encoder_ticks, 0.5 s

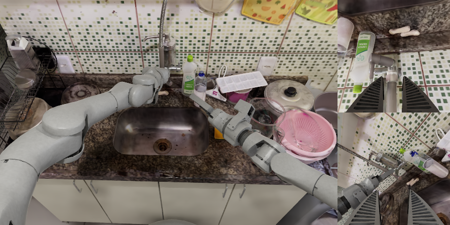R joints -42 -62 -64 -104 118 10 5, 643 -96 261, 79 56 -24, 12 -53 -84, 68. L joints 0 12 102 -42 79 -4 -24, 857 54 223, 85 -11 -52, 13 99 1, 44. Camera -15 -29 1030, 62 4 -79, 3 -100 -3
1572,1340,1315,868,3392,2157,2107,68,2048,2180,3205,1572,2950,2003,1780,44

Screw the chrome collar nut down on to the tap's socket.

1572,1340,1315,868,3392,2157,2107,69,2094,2072,3185,1685,2940,2067,1692,46
